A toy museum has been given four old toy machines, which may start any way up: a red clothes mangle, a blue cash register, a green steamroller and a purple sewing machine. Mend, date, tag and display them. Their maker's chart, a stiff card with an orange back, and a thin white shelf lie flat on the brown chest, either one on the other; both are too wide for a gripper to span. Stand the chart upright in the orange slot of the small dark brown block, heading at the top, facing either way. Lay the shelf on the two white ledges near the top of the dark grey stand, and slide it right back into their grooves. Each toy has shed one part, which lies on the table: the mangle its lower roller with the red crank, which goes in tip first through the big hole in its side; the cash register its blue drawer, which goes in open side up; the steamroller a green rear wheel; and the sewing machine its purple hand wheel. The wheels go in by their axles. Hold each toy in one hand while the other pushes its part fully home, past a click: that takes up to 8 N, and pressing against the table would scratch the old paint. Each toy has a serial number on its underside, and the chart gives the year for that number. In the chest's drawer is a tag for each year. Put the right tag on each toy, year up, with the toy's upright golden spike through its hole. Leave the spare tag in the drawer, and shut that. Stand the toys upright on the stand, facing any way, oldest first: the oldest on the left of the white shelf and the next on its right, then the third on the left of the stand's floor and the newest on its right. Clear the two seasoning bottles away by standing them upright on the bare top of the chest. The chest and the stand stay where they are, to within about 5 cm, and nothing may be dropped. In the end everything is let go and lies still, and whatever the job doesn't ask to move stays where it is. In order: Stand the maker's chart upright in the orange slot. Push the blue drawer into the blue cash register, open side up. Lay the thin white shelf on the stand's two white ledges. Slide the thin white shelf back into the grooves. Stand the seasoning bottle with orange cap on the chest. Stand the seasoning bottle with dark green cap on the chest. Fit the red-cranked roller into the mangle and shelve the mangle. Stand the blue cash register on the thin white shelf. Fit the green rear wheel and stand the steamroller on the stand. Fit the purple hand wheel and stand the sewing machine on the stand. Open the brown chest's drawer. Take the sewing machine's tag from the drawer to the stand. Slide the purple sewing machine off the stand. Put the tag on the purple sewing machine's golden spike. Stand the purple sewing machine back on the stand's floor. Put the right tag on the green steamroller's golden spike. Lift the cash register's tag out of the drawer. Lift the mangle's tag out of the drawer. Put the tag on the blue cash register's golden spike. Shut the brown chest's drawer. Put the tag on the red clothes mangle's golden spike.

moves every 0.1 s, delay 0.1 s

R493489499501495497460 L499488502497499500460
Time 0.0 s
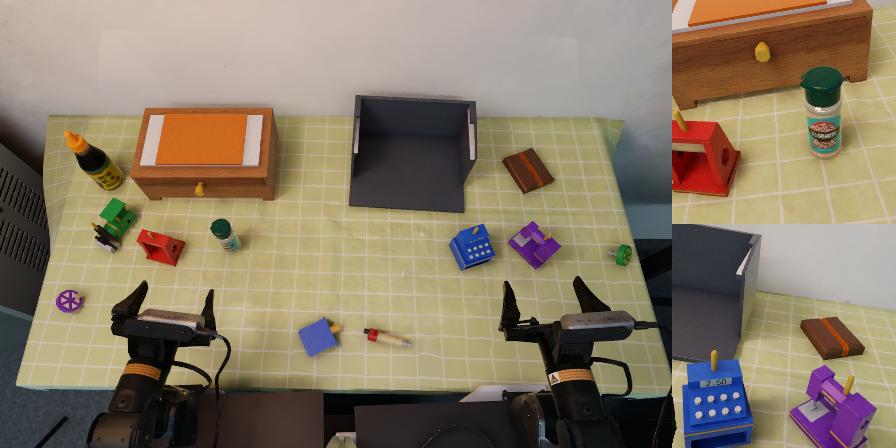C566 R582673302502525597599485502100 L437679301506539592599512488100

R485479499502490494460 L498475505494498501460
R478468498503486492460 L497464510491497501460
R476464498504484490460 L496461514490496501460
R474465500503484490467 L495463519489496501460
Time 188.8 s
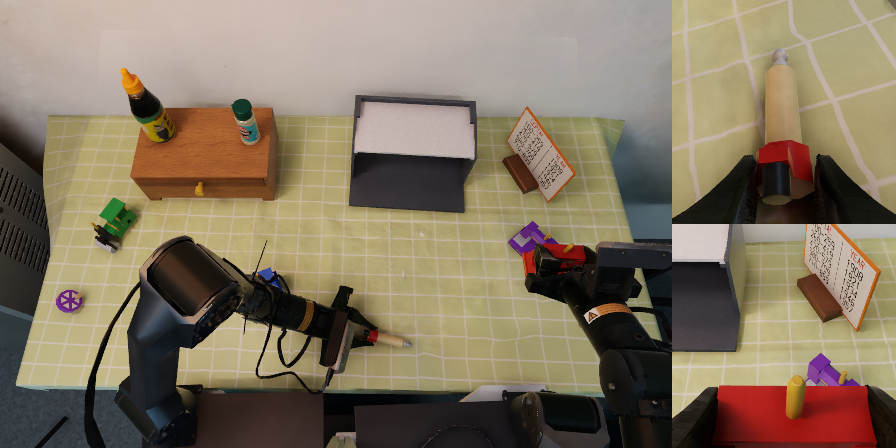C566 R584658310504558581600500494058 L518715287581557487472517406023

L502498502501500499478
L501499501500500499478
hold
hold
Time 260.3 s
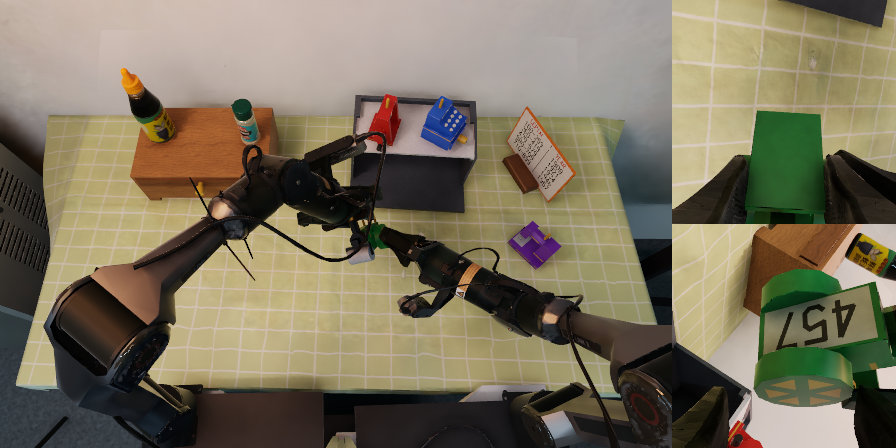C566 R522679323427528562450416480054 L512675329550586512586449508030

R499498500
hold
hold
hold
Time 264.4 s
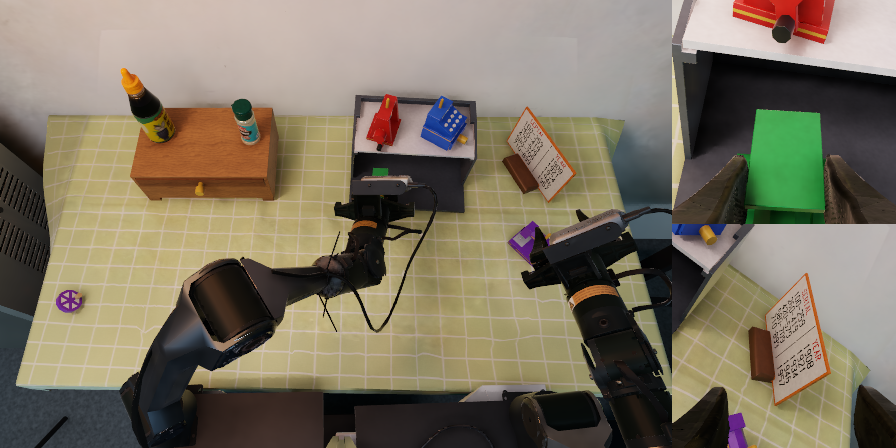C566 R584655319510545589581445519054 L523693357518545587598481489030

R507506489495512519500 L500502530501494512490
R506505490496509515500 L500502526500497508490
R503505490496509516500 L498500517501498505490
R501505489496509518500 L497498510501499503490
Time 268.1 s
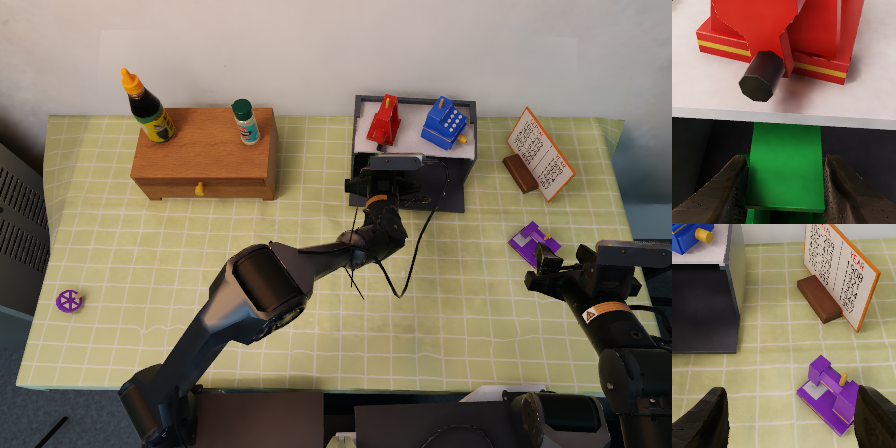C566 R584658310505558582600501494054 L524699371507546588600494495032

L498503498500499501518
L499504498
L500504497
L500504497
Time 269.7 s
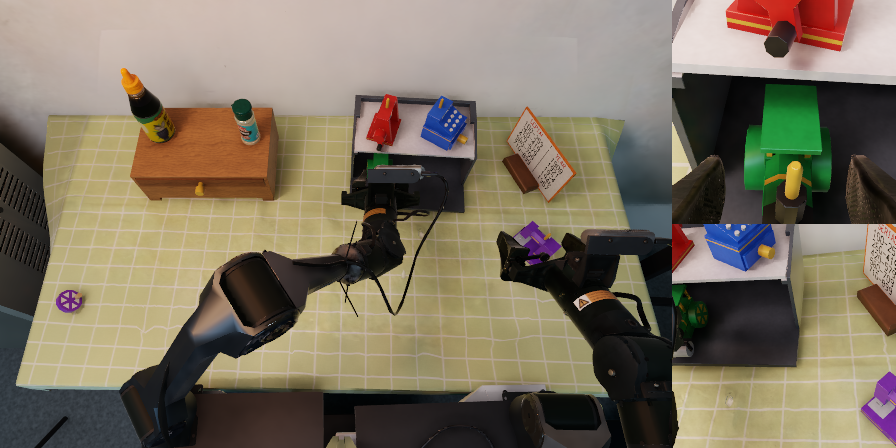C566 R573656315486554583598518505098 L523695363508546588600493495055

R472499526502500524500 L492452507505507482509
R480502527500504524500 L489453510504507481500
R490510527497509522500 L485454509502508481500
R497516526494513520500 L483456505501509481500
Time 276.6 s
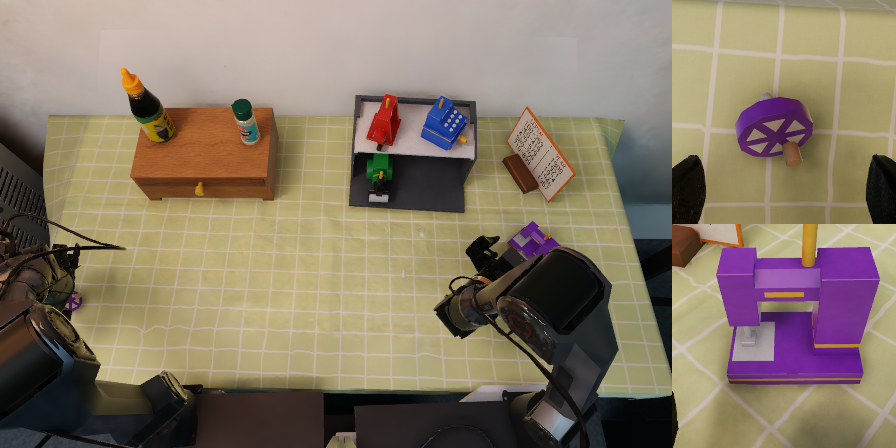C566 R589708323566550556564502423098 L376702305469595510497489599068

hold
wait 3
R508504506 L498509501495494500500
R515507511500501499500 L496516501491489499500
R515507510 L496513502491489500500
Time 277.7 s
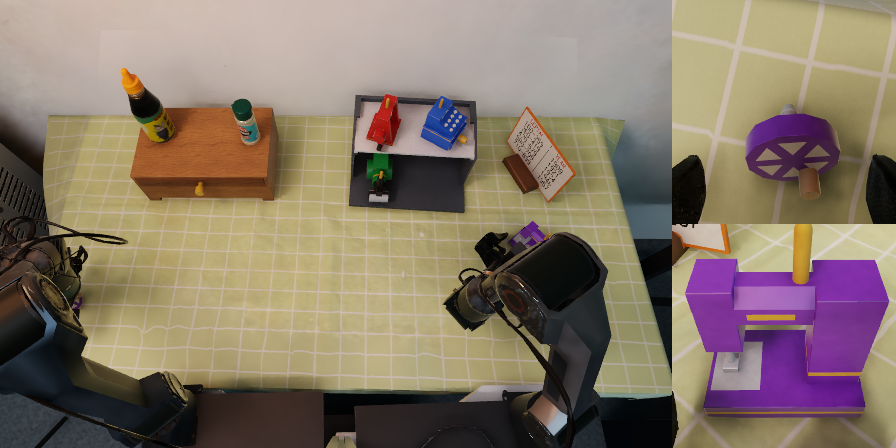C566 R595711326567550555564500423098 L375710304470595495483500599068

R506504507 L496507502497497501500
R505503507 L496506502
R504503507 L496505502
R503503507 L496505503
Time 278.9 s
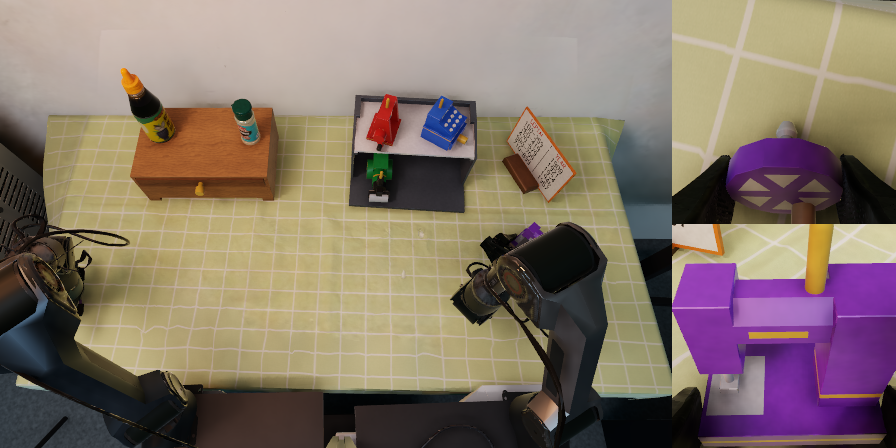C566 R598713329567550555564500423076 L373715303470595490480504598042

R500500502501501501460 L499499502501500500460
L500499502
L500499502
hold
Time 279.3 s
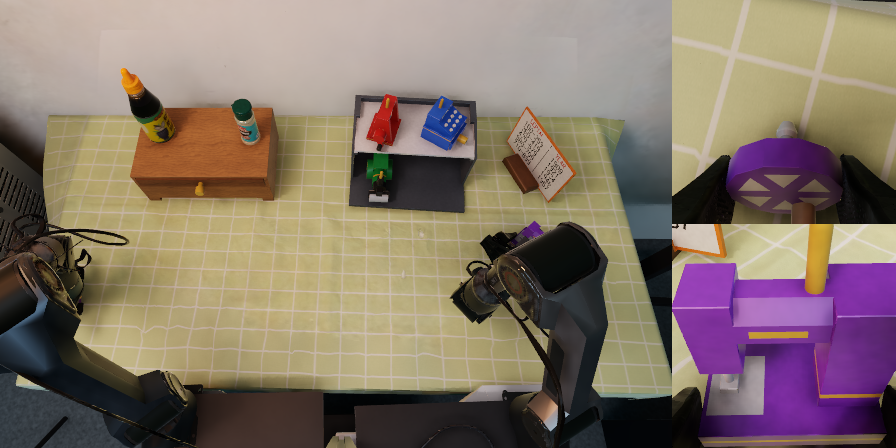C566 R598713329567550555563501423076 L373715304470595490480504598042

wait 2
R500487500 L500486500
R500473500 L500473500
R500461505502495497490 L508464502503495499490
R502457509503491494490 L516462504507491497490
R503456513505487492490 L525467507510486494490
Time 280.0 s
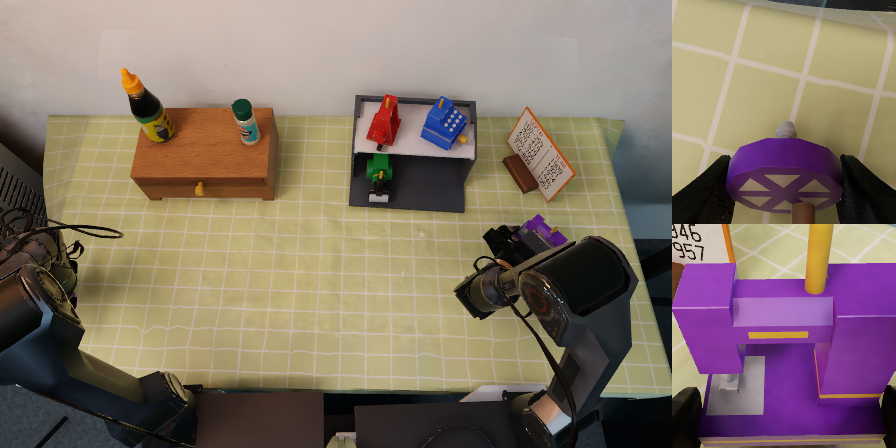C566 R598706331565550557565503424076 L373708305470595492478501598042

R502454516507484489490 L532471510512485492490
R499452518510482487490 L536474512513485491490
R497451518511480486490 L538475513514485490490
R493451516511480485490 L538475514514485489490
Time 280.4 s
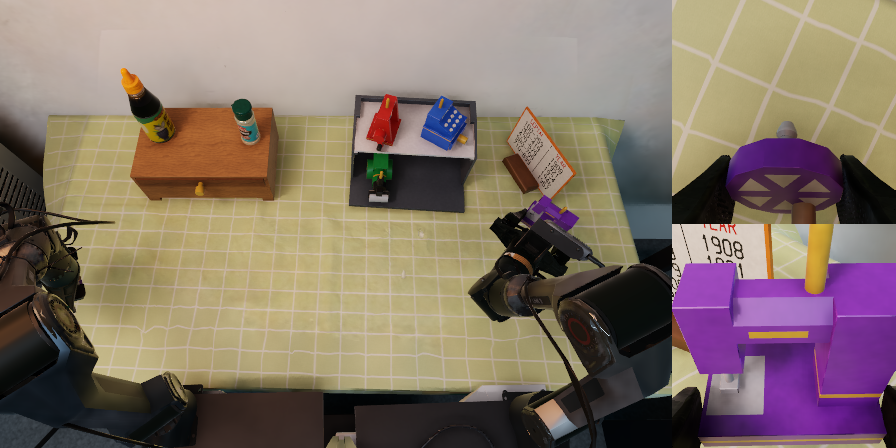C566 R598693336559540570576501435076 L383698309479598501462491592042

R490451514512480485490 L539476514514486488490
R483455514510480484490 L539476514514487488490
R478459514509480483490 L539476514513488487490
R471466516506480481490 L539475513513490487490
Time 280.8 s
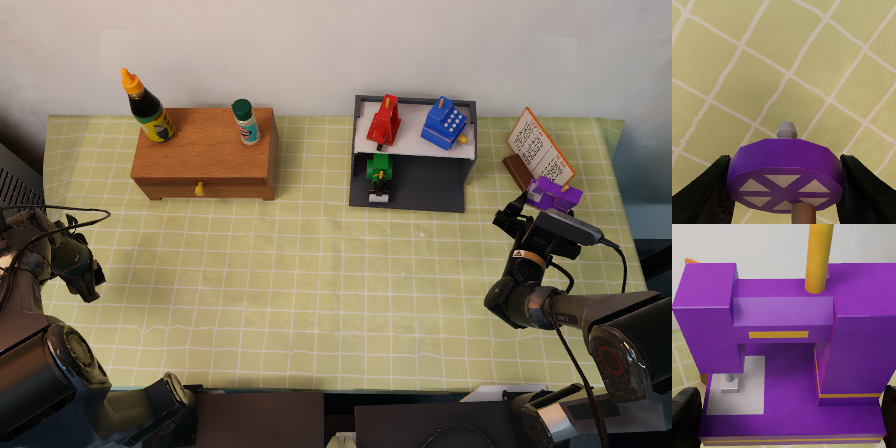C566 R595680341547526585588495453076 L394691313490598515447482583042

R466471517505481481490 L539475513512491486490
R463475517504482480490 L540475512512492486490
R459474518504482480490 L541475512512493486490
R456475517505482480490 L541476512513493485490
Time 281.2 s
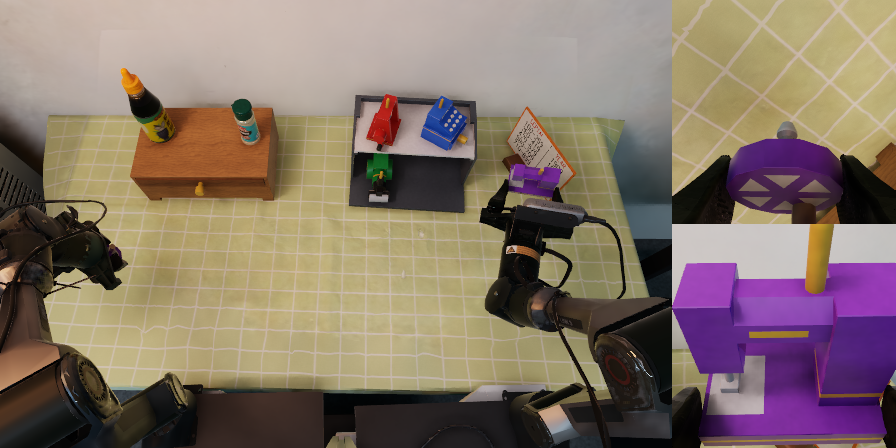C566 R585674346533518593593478471076 L406683318502596528436480574042

R455476516505482480490 L542477511512494484490
R454478514506482480490 L543479509512495483490
R454479512506483479490 L544481507511495483490
R453479510507483479490 L544480506511495482490
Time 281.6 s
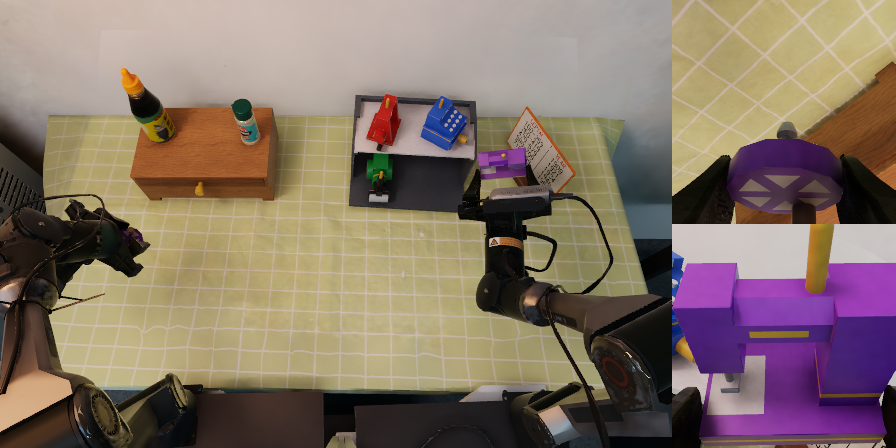C566 R572669351517511598591460489076 L418675322515589542428480567042

R453478509508484480490 L544479505511496482490
R453478507509484480490 L543478504511496481490
R453478505510484480490 L542477504511497481490
R453478503510485480490 L541475502511497481490
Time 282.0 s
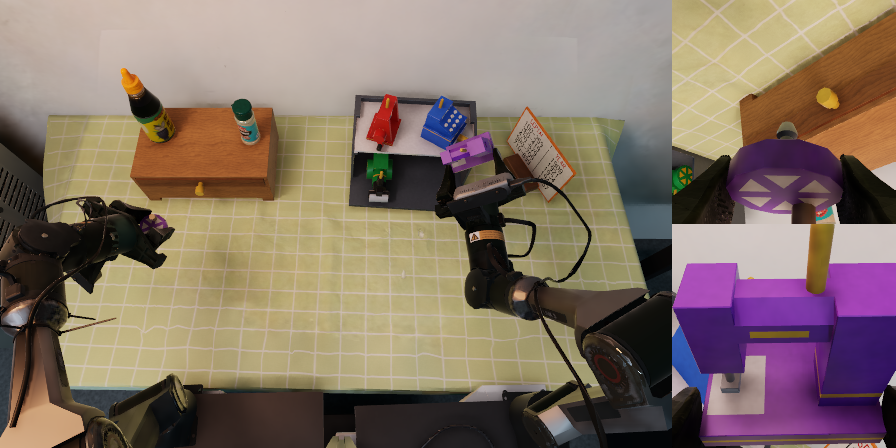C566 R557665354501505600581441503076 L431667325528579555422485560042

R453478501511485480490 L540473501510498480490
R453478499512485481490 L540472500510498480490
R453479497512485481490 L539472499510498479490
R453478495513486482490 L539476499510499479490
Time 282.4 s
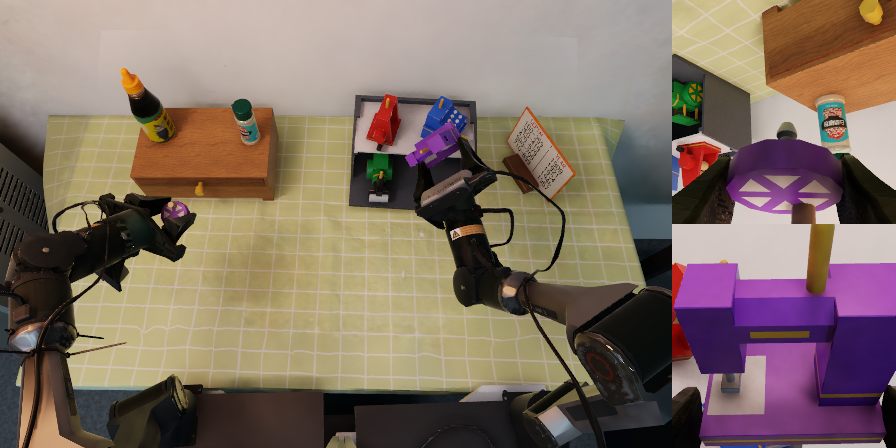C566 R543661355485499599564424510076 L442658327540564566418494556042

R453478494514486482490 L538479500510499479490
R454479492515487482490 L528495504506499486490
R454479490515487482490 L518509507503499493490
R454478487516487483490 L508512506
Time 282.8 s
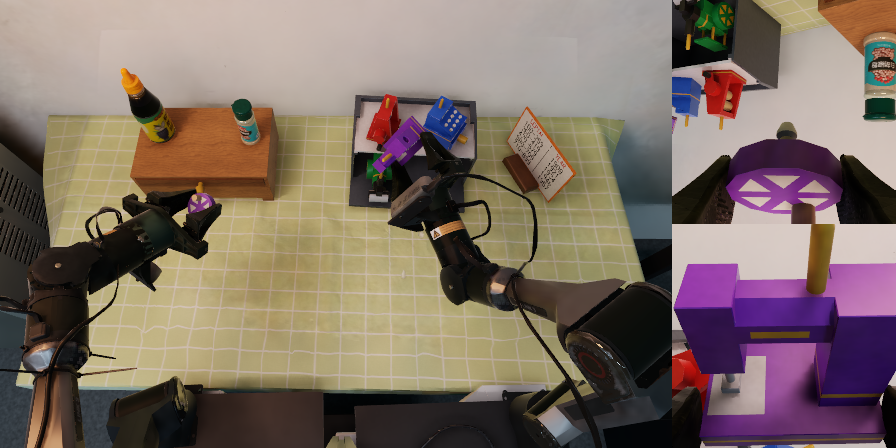C566 R529658354469494595545411509076 L454653327551549571417506556042

R455478486517487484490 L503509503
R456479485517487484490 L502506501
R456479483518488485490 L502505499
R457479481519488485490 L502505499
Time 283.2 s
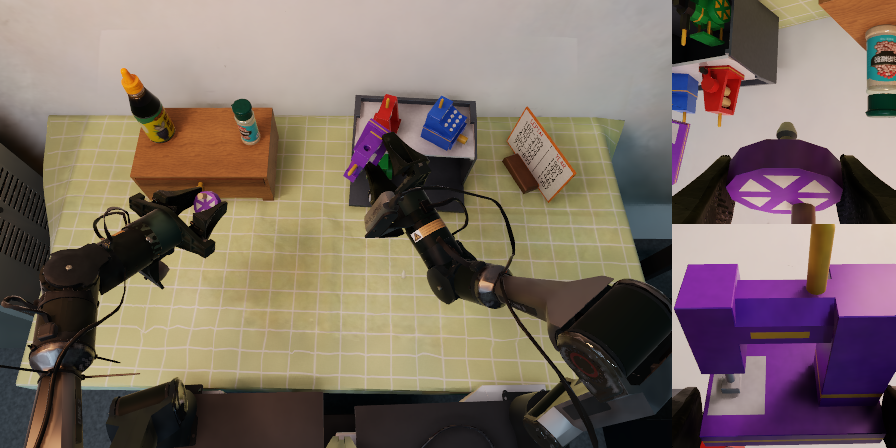C566 R515654350454488588526403500076 L455653328551547572417504556042

R458480480519489486490 L501505499
R458481479519489486490 L501504499
R457482479520489486490 L501503500
R455488483517489487490
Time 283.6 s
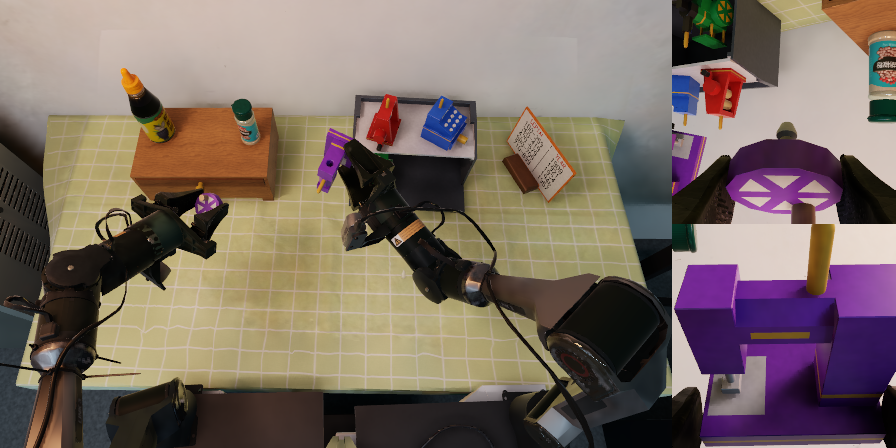C566 R502650345441483579509402485076 L455654328551547572417505556042

R454495487514489487490
R455503493510490487490
R456509496508491487490
R457512498507492487490
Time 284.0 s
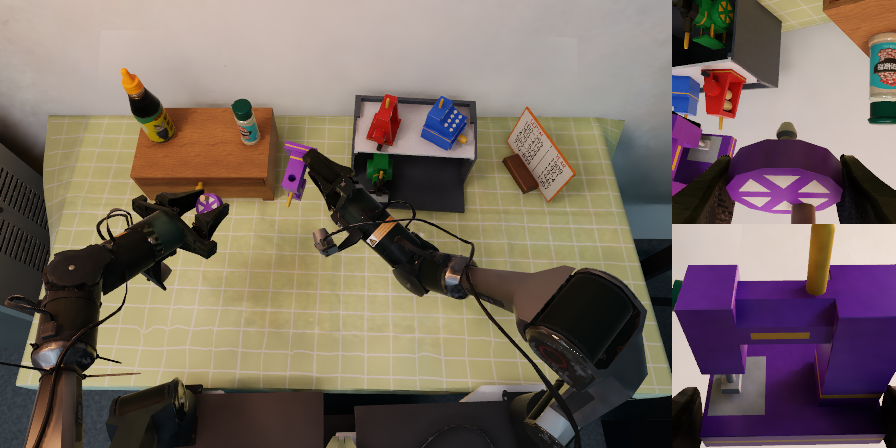C566 R488652343430484569496404473076 L455655328551547572417506555042

R458514499507493488490
R459515498507493488490
R461514497506493488490
R472507496505494492490
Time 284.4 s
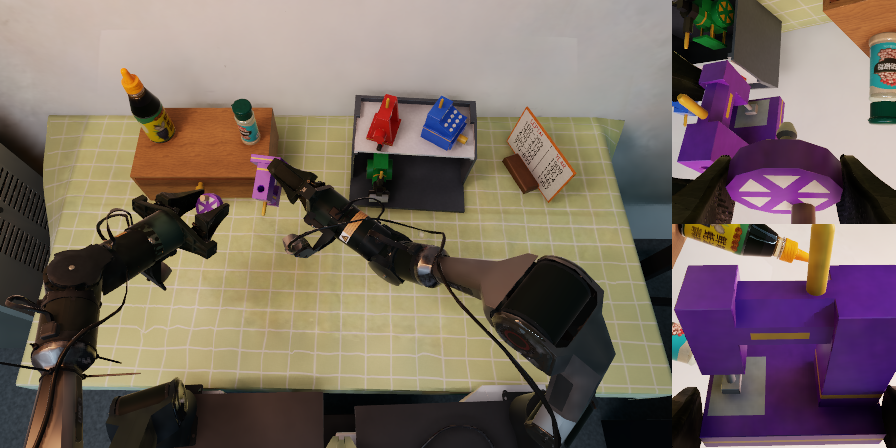C566 R475660344423492563483407468076 L455655328551547572417506555042

R476504496505495494490
R479502496505495495490
R479502497505495495490
R481501496505496496490
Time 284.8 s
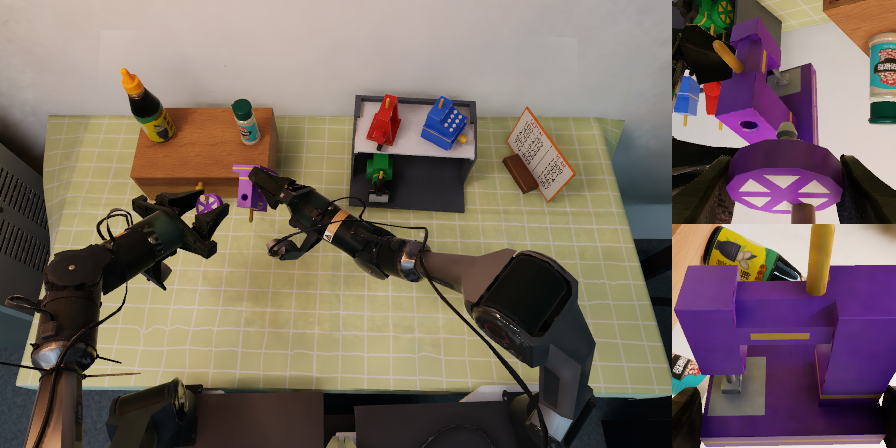C566 R468665344419498559476410465076 L455655328551547572417506556042

R486498496504497498490
R488496495504497498490
R489495496504497499490
R489494496504497499490
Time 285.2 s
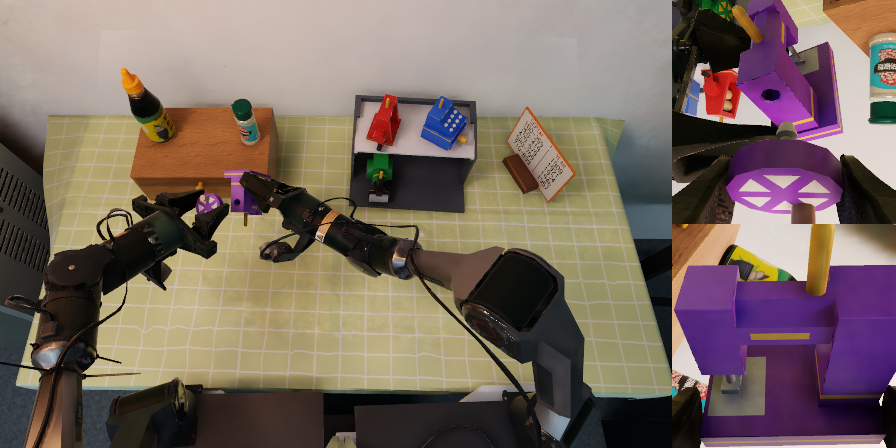C566 R465668344418501557472412462076 L455655328551547572417506556042

R489495496504497499490
R488495495503497499490
R489495495503497499490
R491493496503498500490
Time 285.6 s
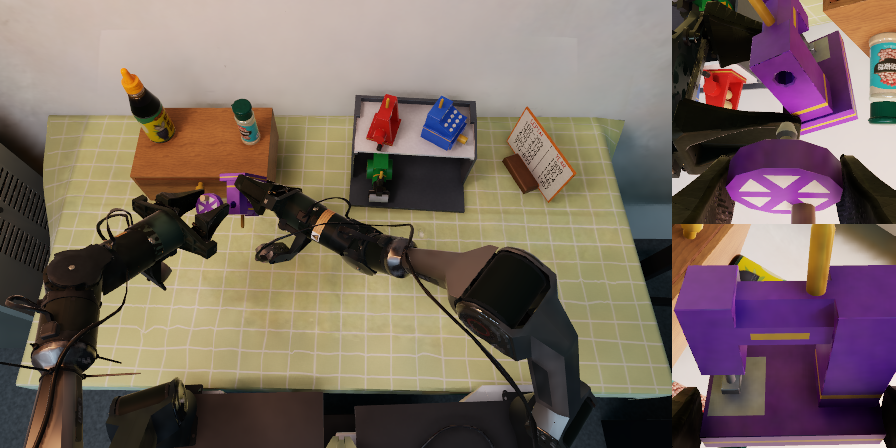C566 R463670344417503556470413461076 L455655328551547572417506556042

R494491496503498501490
R495489496503498501490
R496488496503498502490
R496488496502499502490
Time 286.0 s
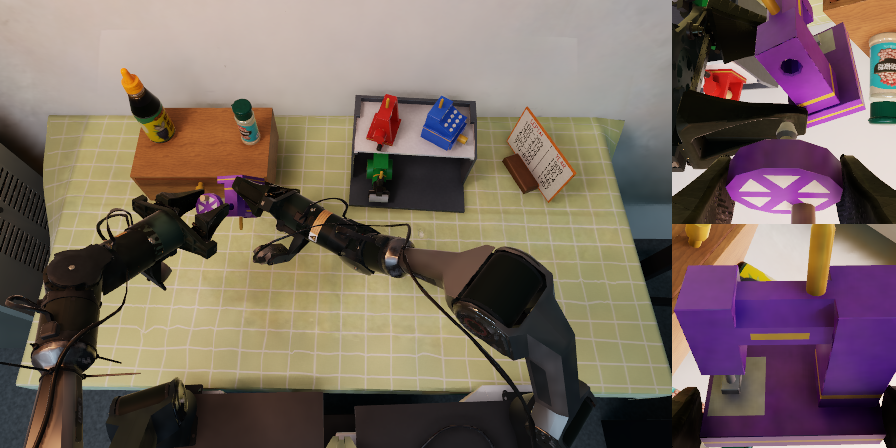C566 R462671344417504555469414460076 L455655328551547572417506556042

R496488497502499502490
R497489497502499502490
R498491498
R499493499
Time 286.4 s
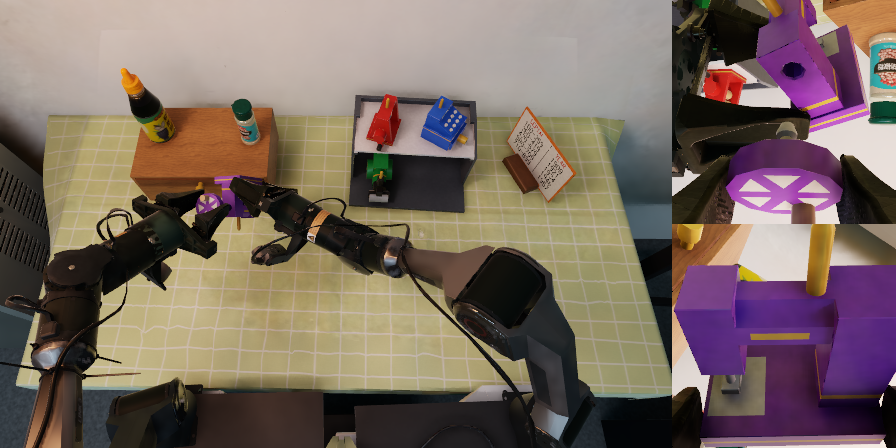C566 R461670343416504555470414459076 L455655328551547572417506556042

R499493499
R500494499
R500496500
hold
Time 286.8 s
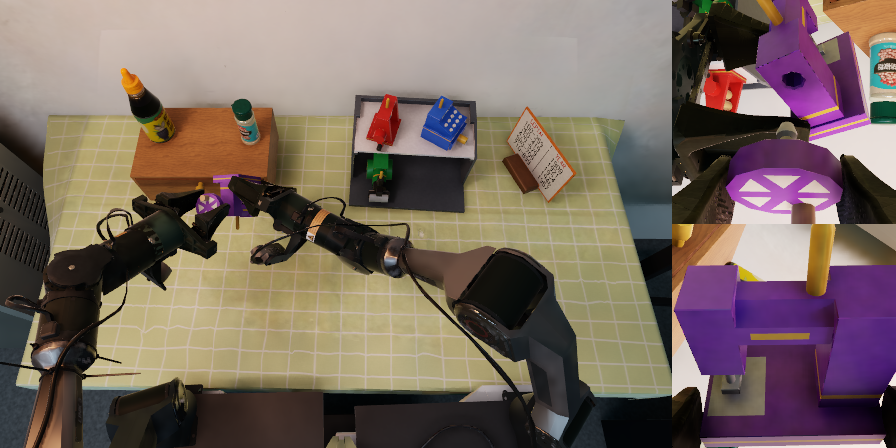C566 R461669343416502554471414458076 L455655328551547572417506556042

hold
hold
L500503501500501499490
L500505503499501498490
L500505503
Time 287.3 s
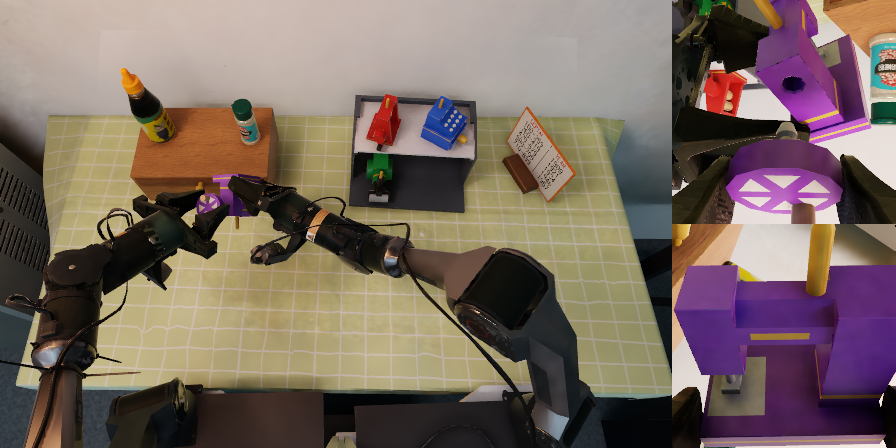C566 R461669343416502554471414458076 L455655328552547571417506556042

L500505503
L501505502
L501505503
L502506503
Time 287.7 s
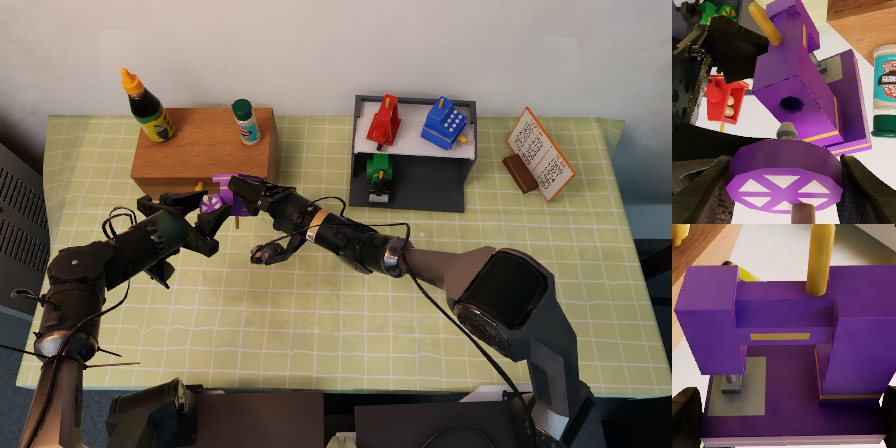C566 R461668343416502554471414458076 L455658329553548570418508556042

L501504502
L500502501
hold
hold
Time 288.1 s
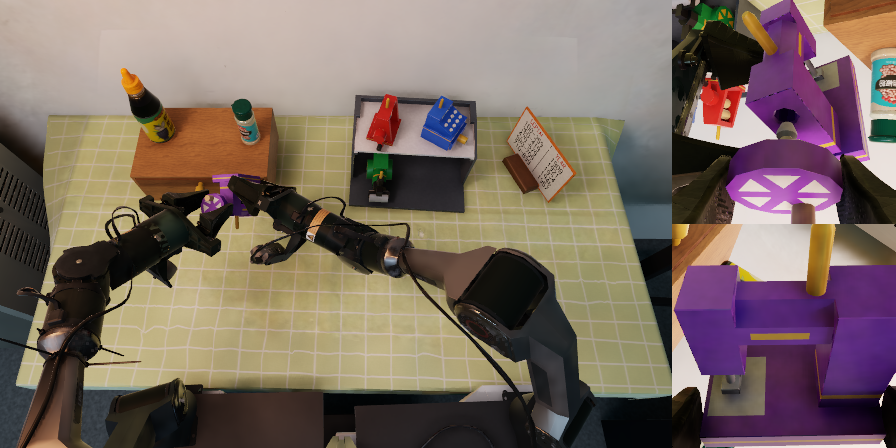C566 R460668343416502554471414458076 L456659330552548571417508556042

hold
L501501501
L502502502
L503504502
L502504502
L501504502
